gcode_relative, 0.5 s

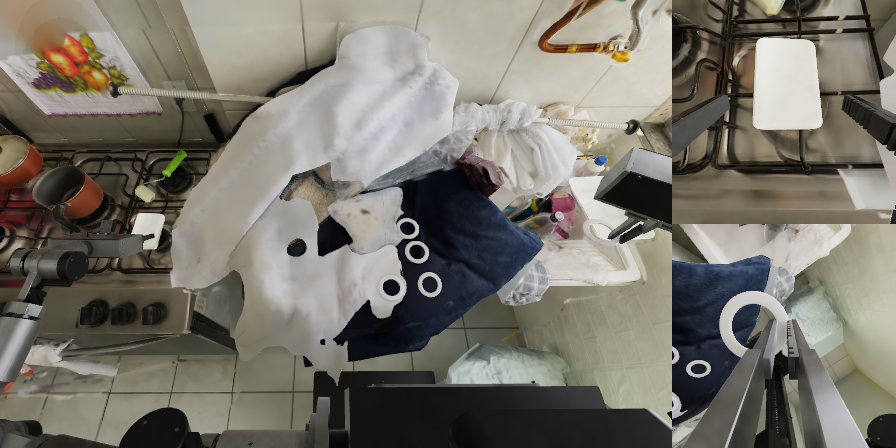R 318 -321 407, 5 -18 -98, -56 -82 12, 8. L 466 718 100, 57 2 -82, 0 -100 -3, 92. Camera 83 159 893, 47 0 -88, 0 -100 0

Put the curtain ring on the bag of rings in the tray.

T1 G91 G1 X49.7 Y-3.8 Z-22.1 A5.5 B-1.6 C0.2 S2.6
T2 G91 G1 X0.0 Y0.0 Z0.0 A0.0 B0.0 C0.0 S91.9
